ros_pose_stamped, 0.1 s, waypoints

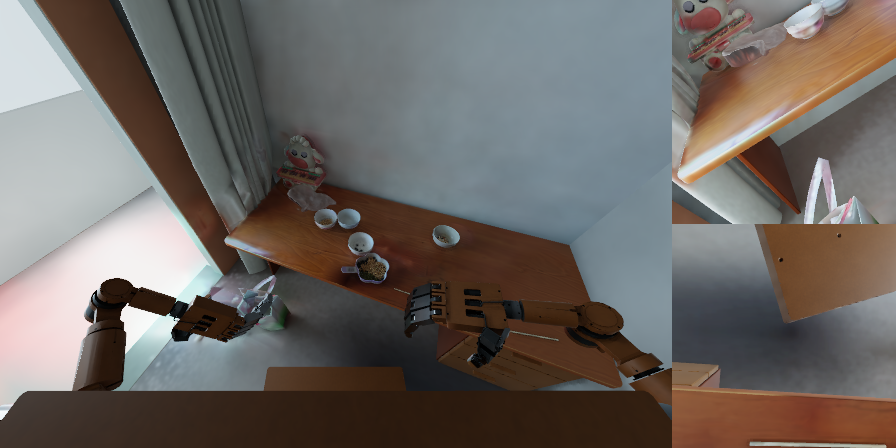R 278 -335 190, -30 -37 -88, -87 -27 41, 114, tips -129 -29 147, -226 -162 112, -204 -195 107, -176 -221 96. L 447 395 112, 91 31 -26, 32 -95 -1, 121, tips -132 38 143, -216 178 107, -191 209 105, -161 233 93. Base. Camera 89 2 880, 68 0 -73, 0 -100 0
right_pose: {position: {x: 0.2778, y: -0.3352, z: 0.1904}, orientation: {x: 0.797, y: -0.552, z: -0.019, w: 0.245}}
right_gripper: {position: 0.1140}
right_thumb: {thumb_x: -0.1289, thumb_y: -0.0294, thumb_z: 0.1475}
right_index: {index_x: -0.2259, index_y: -0.1620, index_z: 0.1116}
right_middle: {middle_x: -0.2043, middle_y: -0.1952, middle_z: 0.1074}
right_ring: {ring_x: -0.1756, ring_y: -0.2206, ring_z: 0.0956}
left_pose: {position: {x: 0.4470, y: 0.3948, z: 0.1117}, orientation: {x: -0.783, y: -0.126, z: -0.601, w: 0.102}}
left_gripper: {position: 0.1210}
left_thumb: {thumb_x: -0.1315, thumb_y: 0.0379, thumb_z: 0.1430}
left_index: {index_x: -0.2161, index_y: 0.1776, index_z: 0.1069}
left_middle: {middle_x: -0.1912, middle_y: 0.2086, middle_z: 0.1051}
left_ring: {ring_x: -0.1614, ring_y: 0.2328, ring_z: 0.0932}
base: {forward: 0.0000, left: 0.0000, turn_left: 0.000}

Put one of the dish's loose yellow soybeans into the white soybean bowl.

right_pose: {position: {x: 0.2778, y: -0.3354, z: 0.1901}, orientation: {x: 0.797, y: -0.552, z: -0.019, w: 0.245}}
right_thumb: {thumb_x: -0.1288, thumb_y: -0.0297, thumb_z: 0.1473}
right_index: {index_x: -0.2255, index_y: -0.1618, index_z: 0.1120}
right_middle: {middle_x: -0.2040, middle_y: -0.1950, middle_z: 0.1077}
right_ring: {ring_x: -0.1750, ring_y: -0.2202, ring_z: 0.0961}
left_pose: {position: {x: 0.4472, y: 0.3947, z: 0.1115}, orientation: {x: -0.783, y: -0.126, z: -0.601, w: 0.102}}
left_thumb: {thumb_x: -0.1315, thumb_y: 0.0374, thumb_z: 0.1432}
left_index: {index_x: -0.2158, index_y: 0.1774, index_z: 0.1071}
left_middle: {middle_x: -0.1907, middle_y: 0.2083, middle_z: 0.1055}
left_ring: {ring_x: -0.1612, ring_y: 0.2326, ring_z: 0.0934}
base: {forward: 0.0044, left: -0.0018, turn_left: 0.008}
